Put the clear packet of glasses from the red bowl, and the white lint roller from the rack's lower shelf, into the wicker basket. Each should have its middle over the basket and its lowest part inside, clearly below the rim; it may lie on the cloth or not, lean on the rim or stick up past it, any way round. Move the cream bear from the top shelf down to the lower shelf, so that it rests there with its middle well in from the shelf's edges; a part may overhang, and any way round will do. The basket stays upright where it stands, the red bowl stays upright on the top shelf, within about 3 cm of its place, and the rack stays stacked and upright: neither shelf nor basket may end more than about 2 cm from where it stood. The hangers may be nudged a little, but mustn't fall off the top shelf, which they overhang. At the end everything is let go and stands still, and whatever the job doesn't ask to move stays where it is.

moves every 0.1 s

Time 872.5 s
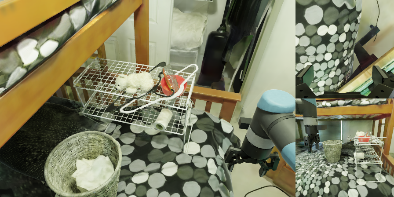C541 R581663347501600498598499480085

R497496509501498501500
R488485534506494503500
R476470569511487506500
R463457602517481508500
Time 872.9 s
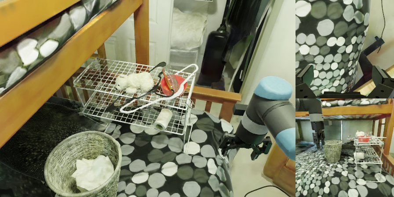C541 R575655363496600507599505491085

R452449626522475509500
R443447640526472509500
R462468591517481505500
R460471591517481504500
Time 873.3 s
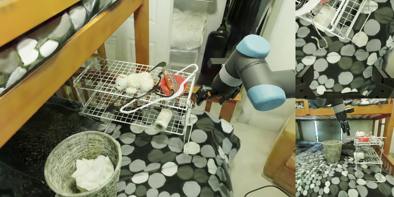C541 R558639405481593530597512522085

R453470599521478504500
R438464627528472504500
R446475603525476502500
R457484577520482501500
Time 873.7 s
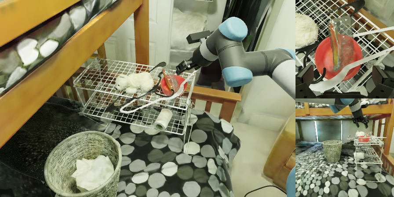C541 R539627444465579550585504553085

R472493547512488500500
R487499520505495500500
R497502504
R500503499
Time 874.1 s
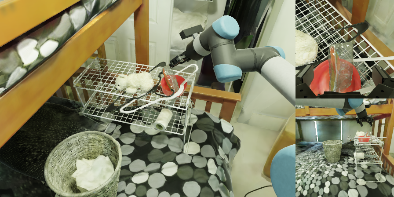C541 R534625453461575553581500559085

R499502499
hold
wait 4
R498505503500499500489
R496509505500499500489
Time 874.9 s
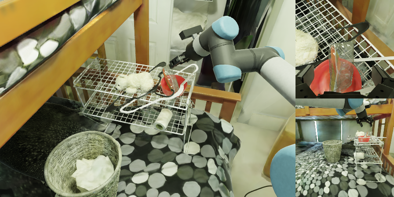C541 R533627453461575553580500559079

R494512507500499500490
R494512507
R494512508500499500500
R494512508
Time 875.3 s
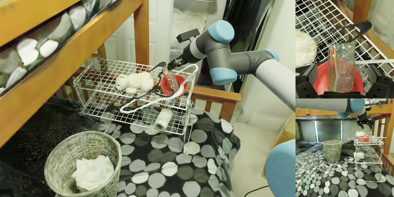C541 R531631455460575552580500560074

R493512509500498500500
R493512509
R493512509
R493511508
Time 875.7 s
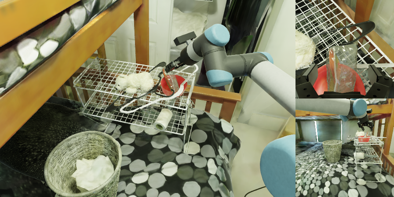C541 R529635458460576552579500561074

R493511508
R493511509
R494511509
R494511509
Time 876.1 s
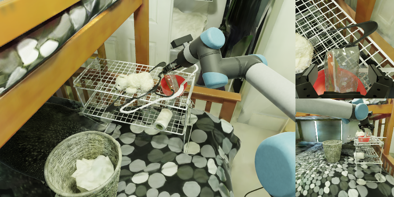C541 R527639461460576552579500561074

R494511509
R493512509
R494510507500499500500
R495508506
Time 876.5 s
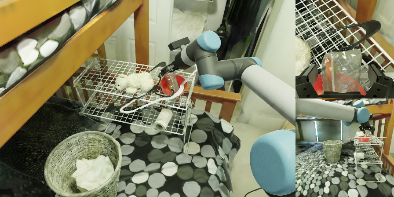C541 R525643463459576551579500562074

R498503504500499500460
R499501503500500500460
R500500501500500500460
R500500501500500500460
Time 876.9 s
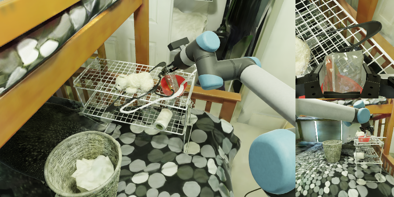C541 R524643464459576551578500562052

R500501501500500500460
R500501501500500500460
R500501501500500500460
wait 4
R499484502
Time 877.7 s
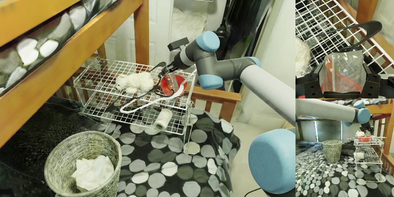C541 R524643464459576551578500562052

R498469503
R498456504
R497456504
R498457495
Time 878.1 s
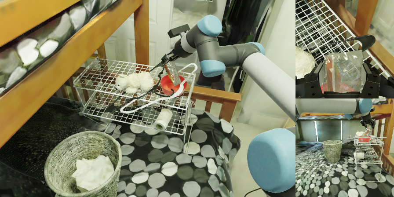C541 R524628465459576551578500562052

R499460487
R501460473
R501457465500500501490
R502462464
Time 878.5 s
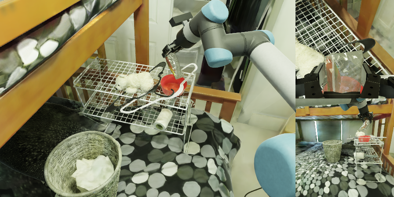C541 R524615456459576551578501562052

R501470469499501501490
R501483483
R500491491
R500496498
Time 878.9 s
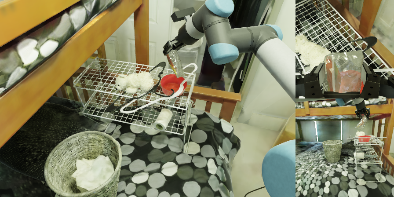C541 R524610451459576550579502562052

R500497498
R500497498
R500497498
R500497498
R500498499
hold
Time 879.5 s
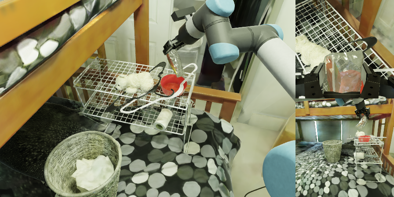C541 R524609450459576550579502561052

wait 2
R488507496499499500490
R456526483496498500490
R413553462492497499490
R377578436488496498490
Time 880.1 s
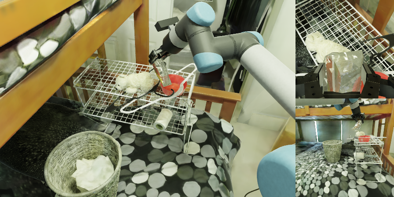C541 R504620441458579545577505563052

R413557452492497498490
R407565436491496497490
R395578413491496495490
R408569421492496495490
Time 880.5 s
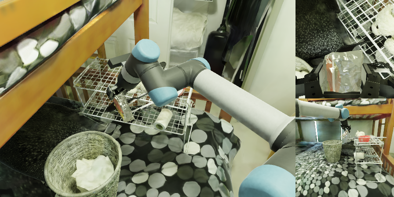C541 R467645414460586533574509566052

R421565416494497495490
R428566409494497495490
R438557420495497496490
R459543438497498496490
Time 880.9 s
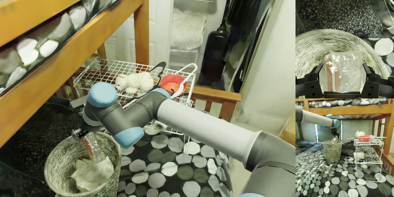C541 R444665385463589526572509568052

R475529458498498497490
R479525465498499497490
R495509492
R499505501
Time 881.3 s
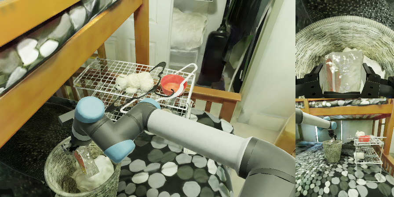C541 R438671375465591525572509569052

R500504501
R500504501
R500503500
hold
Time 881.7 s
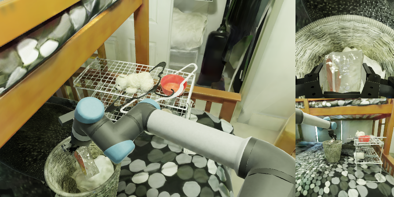C541 R438671375466591524572509569052

hold
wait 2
R500506500500499499490
R500511500499498497490
R500516499498497496490
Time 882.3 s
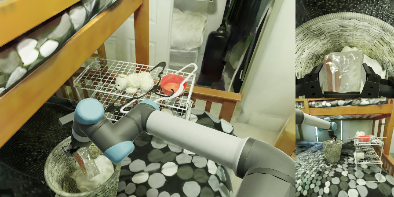C541 R438674375467592523571508570052

R500516499498497496490
R500516499498498496490
R500515499499498496490
R499515499499498496490
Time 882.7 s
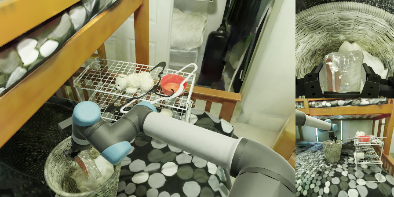C541 R438679375471594520570506571052

R499515499499497497490
R499515499498498496490
R500515499498498496490
R500516499498498496490
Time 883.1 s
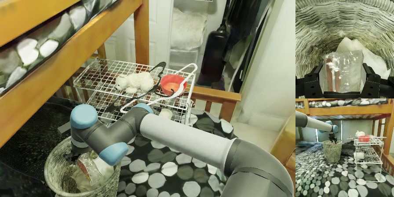C541 R438686375475595518568504573052

R500516499499498497490
R500515499499498497490
R500515499499498497490
R499515499499498497490
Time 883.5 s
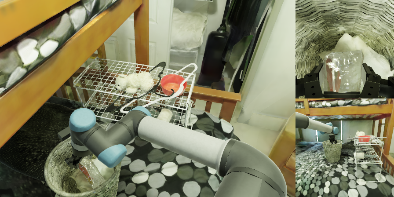C541 R438692374479596516566502575052

R499515499499498497490
R499515499499498497490
R500515499499498497490
R499515499
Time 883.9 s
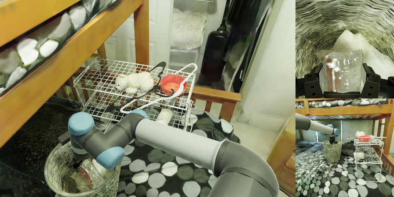C541 R438697374482597514565501576052

R499515499500499498490
R499515499
R500515499499499498490
R500513499
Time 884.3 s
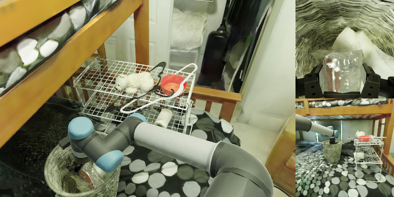C541 R438702374483598514564500577052

R500511499
R500506499500500500521
R500502499500500500521
R500500499500500500521
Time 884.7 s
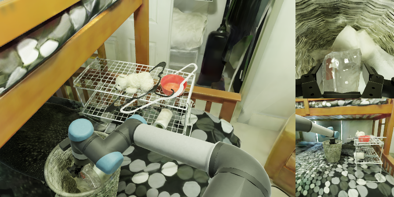C541 R438705374484598513564500577064

R500500500500500500515
hold
hold
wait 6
R500483500
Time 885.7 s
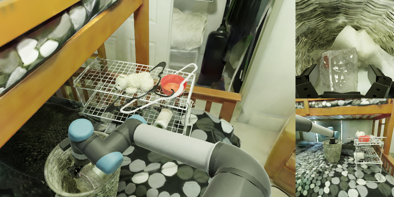C541 R438705374484598513564500577073

R500467500
R500454500
R500453500
R507456503503504504500
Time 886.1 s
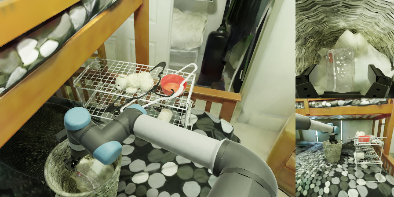C541 R438691374484598513564500577073

R515459506505508508500
R523462509508512511512
R526462511508514512512
R527465511509515512511
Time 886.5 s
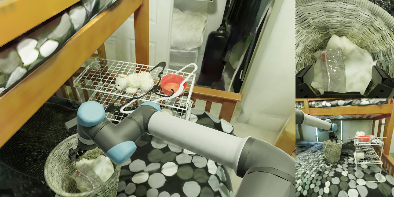C541 R446678377475594524575503567084

R528466512510515511500
R528468511511515510500
R529468512511515510500
R528469511511515510500
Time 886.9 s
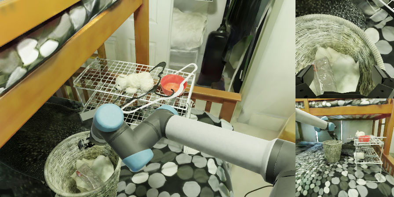C541 R456668381469586542585505552085

R528469512511515510500
R528471511512515509500
R528472511512515508500
R522477508510512506500
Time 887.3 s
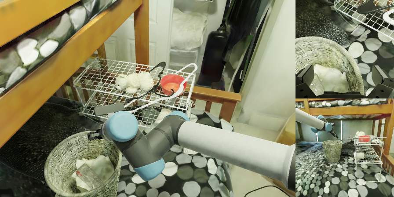C541 R465659385470576557592508538085

R517481506507510505500
R508490503504505503500
R504494501
R500497499
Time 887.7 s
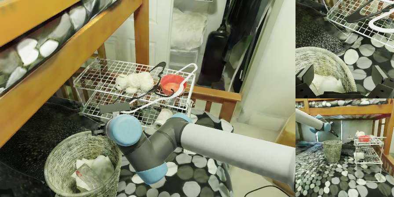C541 R469655386472571565595510531085

R501498499
R501498499
R501498499
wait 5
R503505507500502500500
R512520523502509499500
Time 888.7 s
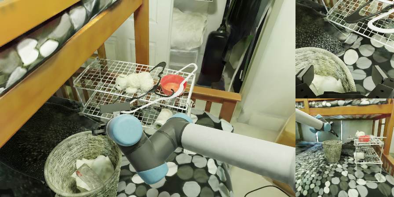C541 R469656387473571565595510529085

R526541544506519499500
R543560559510529499500
R557571564512534500500
R568574559514535500500
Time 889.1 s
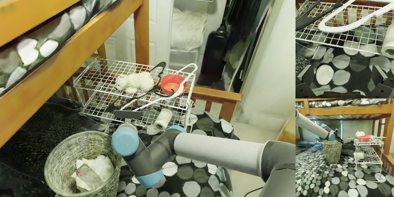C541 R485676408499561579600509495085

R572570549515534500500
R570561536515530500500
R559548523513524500500
R540532512508515500500
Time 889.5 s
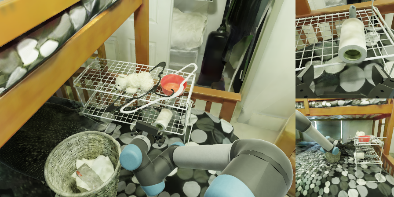C541 R509695420528546584592513463085

R518516504503507500500
R505507501
R501504501
R501504501
R500504501
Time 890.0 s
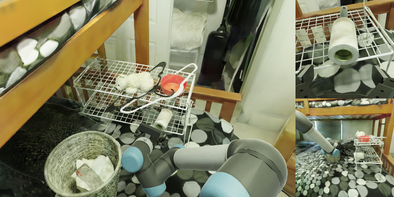C541 R511697420531545584590514460085

R500504501
R500502501
hold
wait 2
R502501505
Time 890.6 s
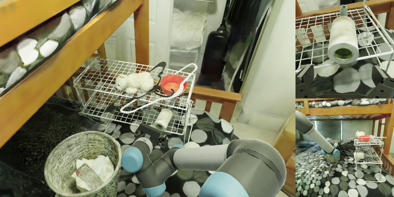C541 R512698421531545584590514459085

R505502510
R506503513
R506503514
R505503514
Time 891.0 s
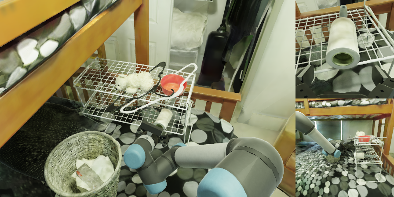C541 R514699425531545584590514459085

R506503514501499500500
R506503513
R506503514
R506502514
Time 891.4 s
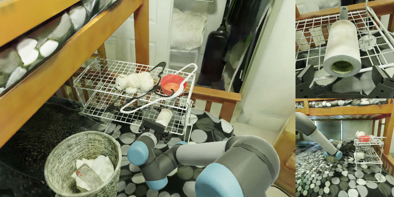C541 R516700430530545584591514460085

R506502514
R506502514
R505503514
R505503514
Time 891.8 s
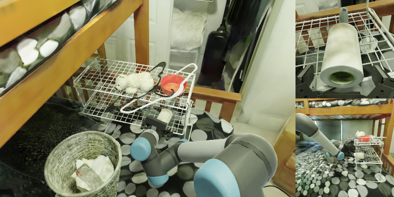C541 R518701435530545584591514460085

R505503514
R506502514
R506502514
R505502511
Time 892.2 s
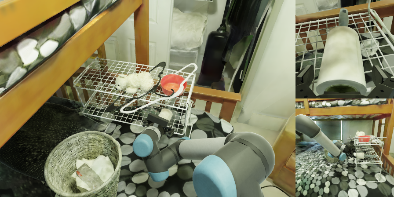C541 R520702440530545584591514460085

R503502509
R502501505500499500460
R501500502500499500460
R500500500500500500460
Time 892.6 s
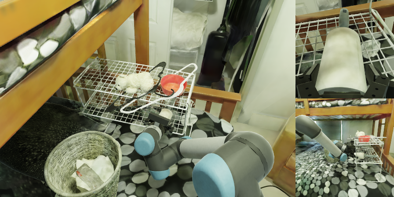C541 R521703442530545584591514461063

R500499500500500500460
R500499500500500500460
R500499499500500500460
R500499499500500500460
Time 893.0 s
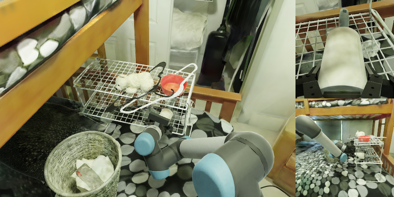C541 R521703442530545584591514461055

R499499500500500500460
hold
hold
hold
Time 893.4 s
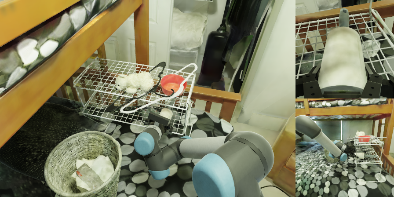C541 R520703442530545584591514461055

hold
R499494492499500500490
R497489485498499500490
R497487482498498500490
R498489485498498500490
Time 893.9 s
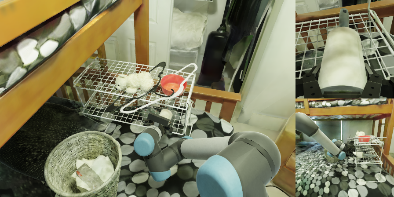C541 R520700438529546584591513462055

R500491487497498500490
R500491486497498500490
R500492486496498501490
R500492485496498501490
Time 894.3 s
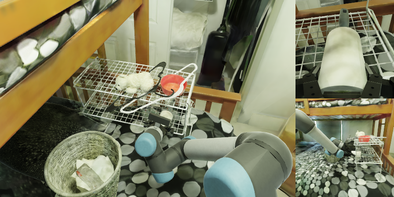C541 R520698433527550583592511463055

R500492486496498500490
R500492485497497500490
R500492486497497500490
R501492485496497500490
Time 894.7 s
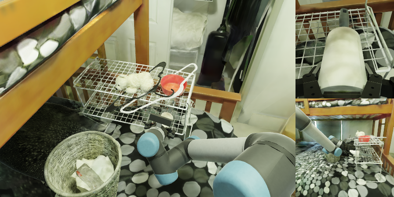C541 R520695427524554580594509466055

R501493485496498500490
R501493485496498500490
R501493485496497500490
R501493485495497500490
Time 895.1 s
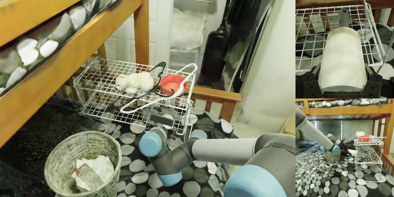C541 R521693422522559578595507468055

R501493485495497500490
R501493486495498500490
R502493485496497500490
R502493485496497500490
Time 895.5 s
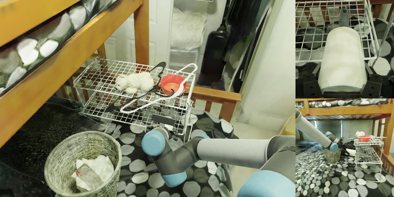C541 R522692417519563575596505471055

R502494485496497500490
R501494485495498499490
R502494485495498499490
R502493485495497499490
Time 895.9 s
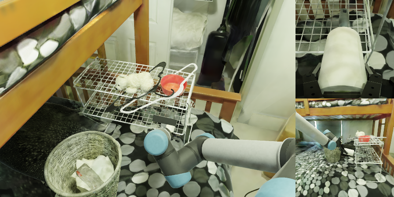C541 R522690412518567572596502473055

R502493485496497500490
R502494485496497500490
R501496490497499500490
R501496491497498500490
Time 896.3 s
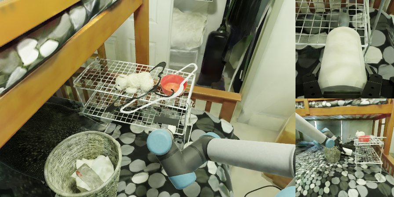C541 R523688407516571569597501476055

R501496491497498500490
R502495491497498500490
R502496492497499499490
R502496491
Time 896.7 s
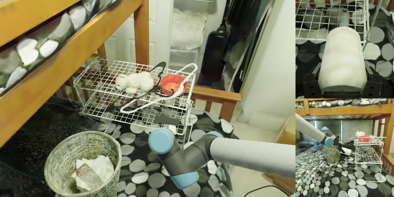C541 R523687403515574566598499478055

R502496491497499499490
R501497493
R501497494498499500490
R501496495499499500490
